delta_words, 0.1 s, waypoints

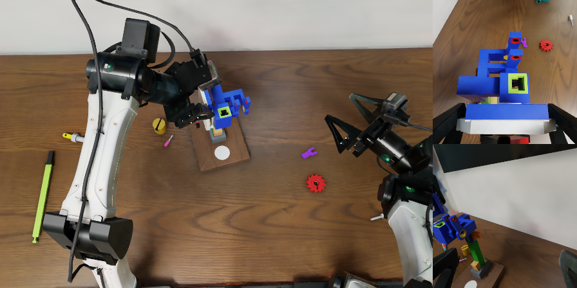R 268 619 331, -68 0 73, 72 19 67, 88. L -23 614 348, 69 70 19, 27 0 -96, 68. Camera 932, 0 93 38, 100 0 0

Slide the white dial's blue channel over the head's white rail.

R right 0 tipaway 0 open 1 L right 5 down 4 near 2 tipaway 0 close 40
